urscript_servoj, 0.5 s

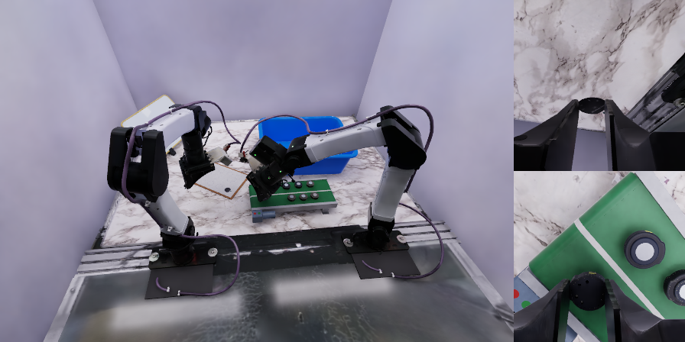R joints 66 96 64 -25 8 12, 171 46 77, 33 44 -83, 78 -62 -1, 29. L joints -15 78 64 -76 0 55, 199 287 127, -2 1 -100, -93 -36 1, 22. Camera -386 112 710, 73 -6 -68, -8 -100 0
servoj([1.1535, 1.6728, 1.1142, -0.4314, 0.1401, 0.2142]) # right
rq_move(174) # right
servoj([-0.2584, 1.3665, 1.1159, -1.3284, 0.0040, 0.9595]) # left
rq_move(192) # left

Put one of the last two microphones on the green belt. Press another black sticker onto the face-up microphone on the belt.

servoj([1.1647, 1.6682, 1.0807, -0.4030, 0.1683, 0.2378]) # right
rq_move(212) # right
servoj([-0.2479, 1.3154, 1.1141, -1.3653, 0.0003, 0.9760]) # left
rq_move(221) # left
